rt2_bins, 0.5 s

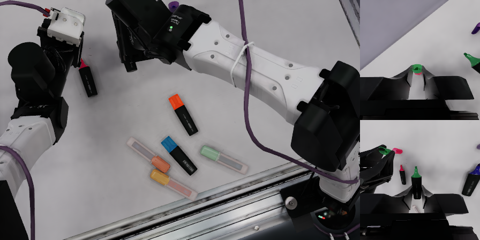R 439 27 90, 48 35 -80, 0 -91 -40, 26. L 534 136 76, 85 -42 -31, -51 -81 -30, 26. Camera 174 -1 734, 13 -5 -99, -32 -95 0

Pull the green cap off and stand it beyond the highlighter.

0 135 131 110 86 126 133 227 131 143 118 104 146 171 232
